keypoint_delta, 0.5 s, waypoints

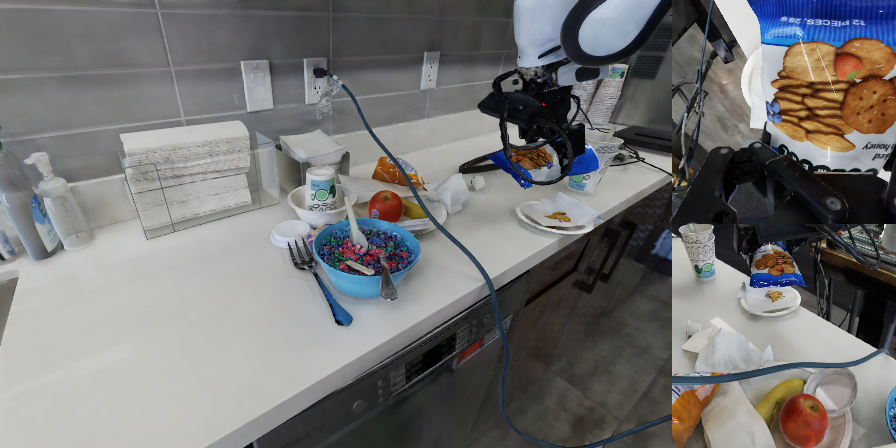R 441 234 649, 37 93 7, -19 0 98, 81. Camera 367, 0 50 87, 100 0 0

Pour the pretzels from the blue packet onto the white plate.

R482504481492503526486503484
